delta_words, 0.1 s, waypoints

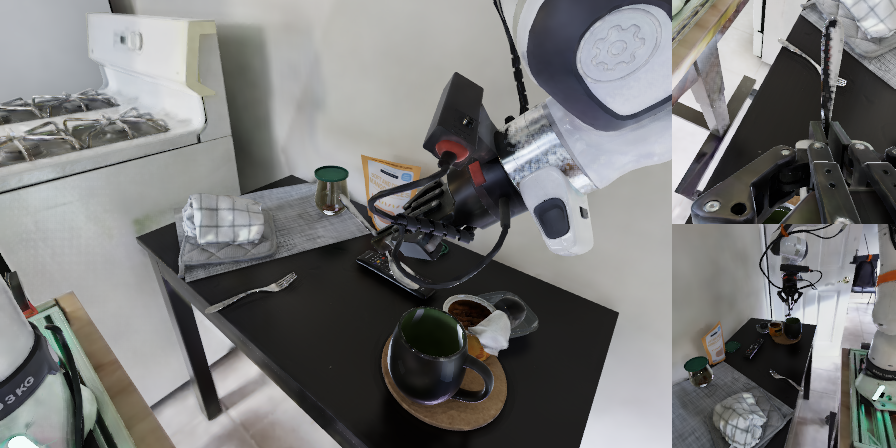R 63 251 364, -65 69 32, 34 -11 93, 6. Camera 480, 1 53 85, 100 -1 0

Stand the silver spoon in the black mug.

R right 18 down 7 near 41 ccw 5 tipleft 6 close 6
